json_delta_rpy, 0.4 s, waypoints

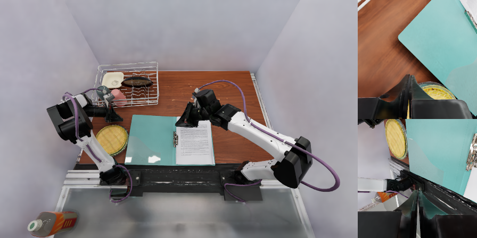R 218 12 218, 27 73 -63, -2 -65 -76, 0. L 324 349 66, 26 -81 -53, -67 -55 50, 0. Camera -110 11 854, 48 0 -88, 0 -100 0

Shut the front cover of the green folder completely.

{"right": {"position": {"x": 0.0, "y": -1.5, "z": -2.9}, "rotation": {"roll": -0.6, "pitch": 0.2, "yaw": 0.0}}, "left": {"position": {"x": 17.2, "y": -3.9, "z": -21.3}, "rotation": {"roll": 2.5, "pitch": -4.7, "yaw": 0.1}}}
